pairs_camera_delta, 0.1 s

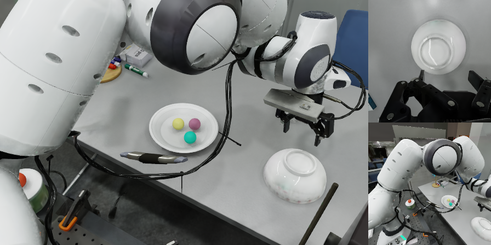R 321 42 899, 12 78 62, -71 -37 60, 89. Camera 730, 0 -72 -70

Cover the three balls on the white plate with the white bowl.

position x=+14 y=+3 z=-6 rotation rx=+2.8 ry=-2.1 rz=+2.1 grip=+1
